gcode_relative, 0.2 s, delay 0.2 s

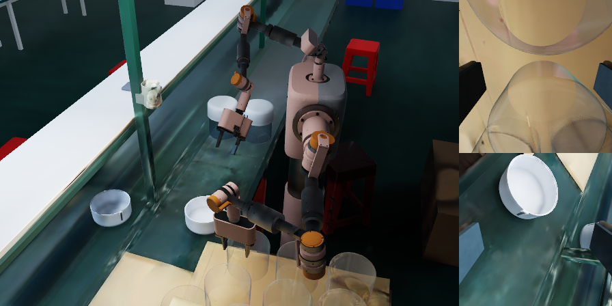R 356 -4 264, 26 66 -71, 76 32 57, 78. L 243 505 187, -4 -10 -99, -96 29 1, 78. Camera 108 1615 1360, 12 -82 -56, -99 -14 0

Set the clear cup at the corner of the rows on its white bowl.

T1 G91 G1 X-17.1 Y27.1 Z-5.0 A3.9 B4.5 C-1.4 S78.0
